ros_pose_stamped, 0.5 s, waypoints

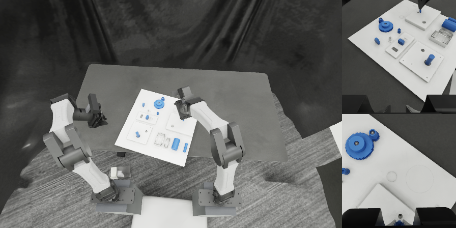R 396 -80 52, 42 18 -89, 39 -92 0, 10. L 332 322 106, 30 -70 -65, -92 -39 1, 26. Camera -92 -14 961, 49 0 -87, 2 -100 1
right_pose: {position: {x: 0.3955, y: -0.0799, z: 0.0522}, orientation: {x: -0.952, y: -0.193, z: -0.230, w: 0.049}}
right_gripper: {position: 0.0097}
left_pose: {position: {x: 0.3323, y: 0.3218, z: 0.1065}, orientation: {x: 0.758, y: -0.500, z: 0.348, w: 0.233}}
left_gripper: {position: 0.0257}

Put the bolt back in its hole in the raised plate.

right_pose: {position: {x: 0.4036, y: -0.0781, z: 0.0440}, orientation: {x: -0.954, y: -0.193, z: -0.226, w: 0.048}}
right_gripper: {position: 0.0000}
left_pose: {position: {x: 0.3325, y: 0.3215, z: 0.1066}, orientation: {x: 0.760, y: -0.497, z: 0.348, w: 0.233}}
left_gripper: {position: 0.0249}
